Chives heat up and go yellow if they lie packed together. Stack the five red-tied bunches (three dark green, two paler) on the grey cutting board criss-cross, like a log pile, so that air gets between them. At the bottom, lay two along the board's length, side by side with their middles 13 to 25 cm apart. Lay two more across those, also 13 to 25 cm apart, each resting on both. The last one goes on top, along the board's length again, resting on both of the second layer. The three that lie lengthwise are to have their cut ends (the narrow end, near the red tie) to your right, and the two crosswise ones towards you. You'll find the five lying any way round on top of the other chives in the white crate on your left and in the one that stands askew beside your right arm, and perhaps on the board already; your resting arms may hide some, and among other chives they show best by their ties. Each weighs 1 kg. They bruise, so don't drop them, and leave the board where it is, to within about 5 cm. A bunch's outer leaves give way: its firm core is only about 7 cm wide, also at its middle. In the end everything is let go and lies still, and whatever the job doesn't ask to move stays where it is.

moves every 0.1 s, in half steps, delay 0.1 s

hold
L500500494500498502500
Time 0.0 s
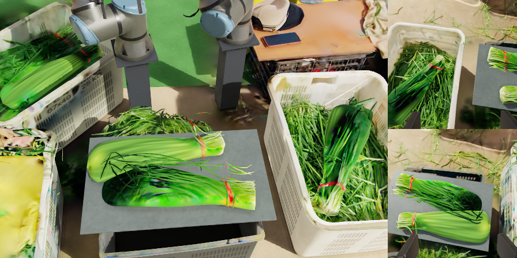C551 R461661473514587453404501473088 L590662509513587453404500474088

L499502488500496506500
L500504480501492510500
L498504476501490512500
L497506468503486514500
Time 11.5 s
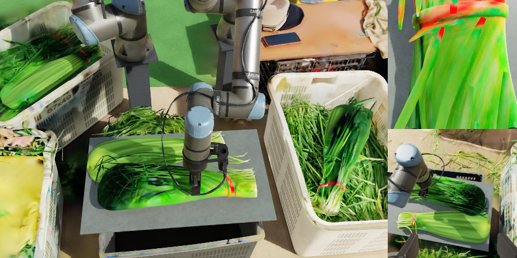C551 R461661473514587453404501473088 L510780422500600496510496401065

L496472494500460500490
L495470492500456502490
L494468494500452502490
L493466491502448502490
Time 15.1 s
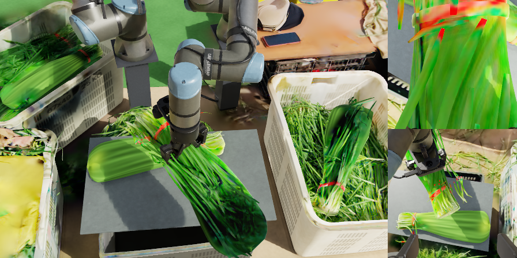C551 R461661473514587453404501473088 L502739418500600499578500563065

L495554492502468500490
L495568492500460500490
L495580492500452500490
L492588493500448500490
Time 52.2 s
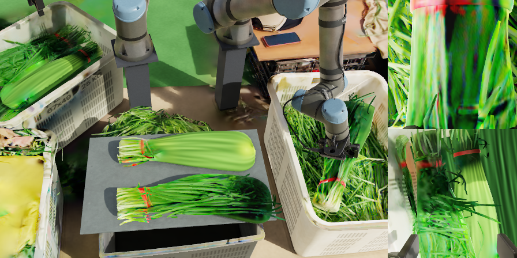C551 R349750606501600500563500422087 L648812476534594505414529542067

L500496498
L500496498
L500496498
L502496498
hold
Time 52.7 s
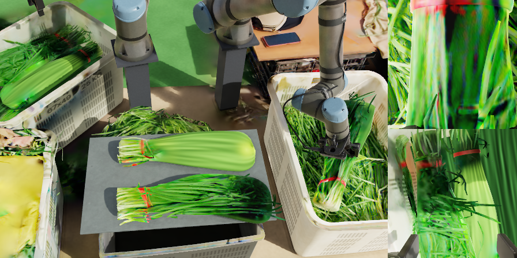C551 R349750606501600500563500422087 L648811476534594505414529542067

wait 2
L502494498500500502490
L504476496500500506490
L507450492499500512490
L509422491499500518490
L509400493496500524490
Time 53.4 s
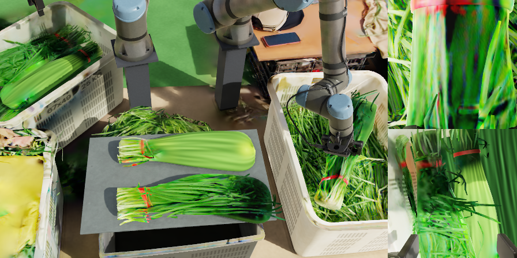C551 R349750606501600500563500422087 L649804474529596505412524542066

L504382498496498526490
L498372504496498528490
L489368507496498526490
L483372513496498526490
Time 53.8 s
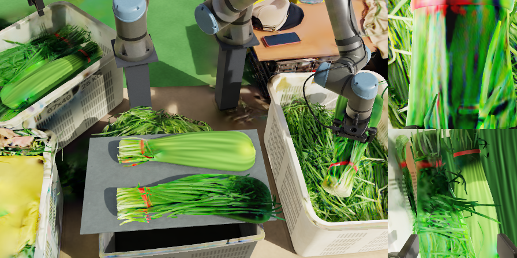C551 R349750606501600500563500422087 L649785474514599503409512540066

L479386514494496522490
L481408515497496518490
L487442509497498512490
L496474504
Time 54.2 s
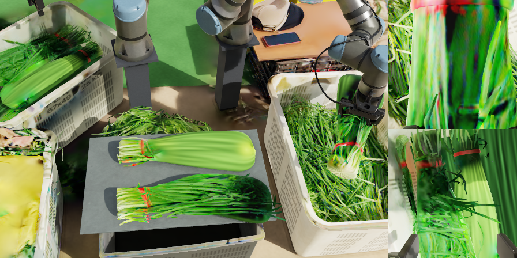C551 R349750606501600500563500422087 L646766477502600501408501538066

L500494502
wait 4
L494502496500504500490
L483500487500512500490
L464500471500526500490
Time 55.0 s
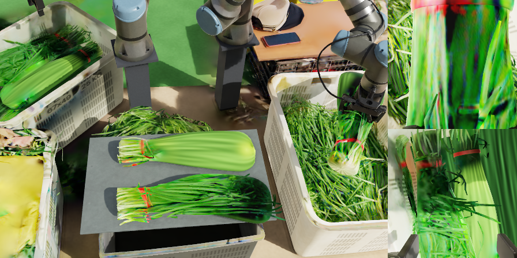C551 R349750606501600500563500422087 L645764477500600500409500541066

L443500455500540500490
L423500440500552500490
L405500430500564500490
L390500423500574500490
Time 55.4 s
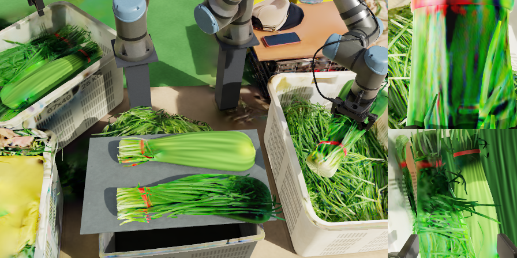C551 R349750606501600500563500422087 L635763469500600500421500561066

L376500422500582502490
L362500421500586502490
L349500426500592502490
L339502431500594500490
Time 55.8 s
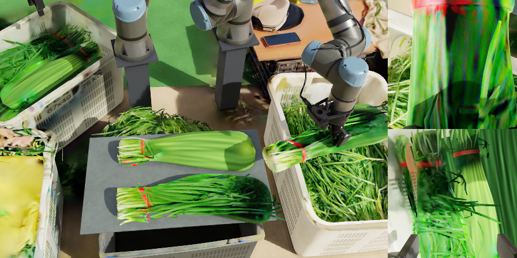C551 R349750606501600500563500422087 L612763455500600500461500592066

L334502437500598500490
L332502445500596500490
L333500455500594500490
L334500465500592500490
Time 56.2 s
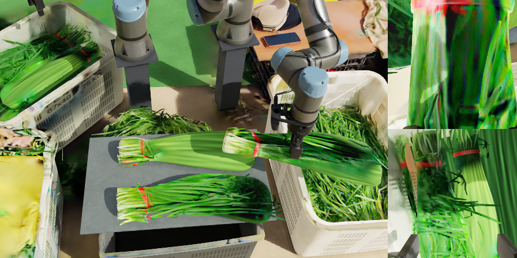C551 R349750606501600500563500422087 L579763443500600500528500596066

L344500474500586500490
L355502480500580500490
L367502487500572500490
L384502493500562500490
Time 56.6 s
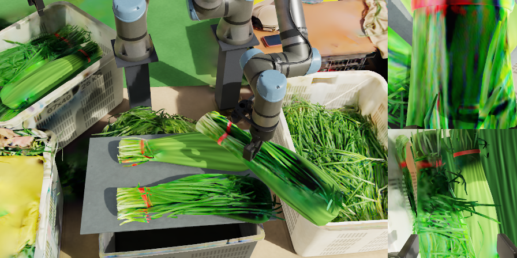C551 R349750606501600500563500422087 L555762440500600500567500574066

L406502497500550500490
L430502498500536500490
L456502501500524500490
L480502500500510500490
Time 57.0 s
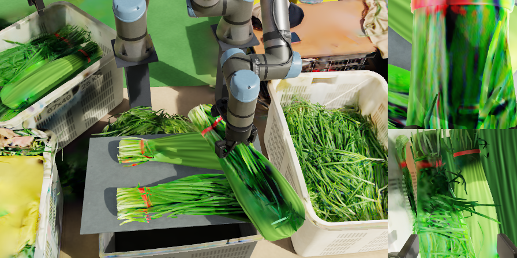C551 R349750606501600500563500422087 L540762439500600500586500551066

L494502500
hold
hold
hold
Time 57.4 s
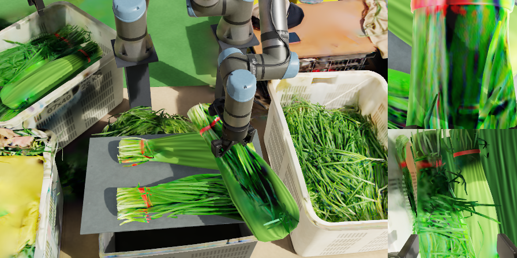C551 R349750606501600500563500422087 L538762439500600500587500549066

L486510501500508500490
L458528501502526500490
L423550504504548502490
L403564508508562503490
L405562513506560502490
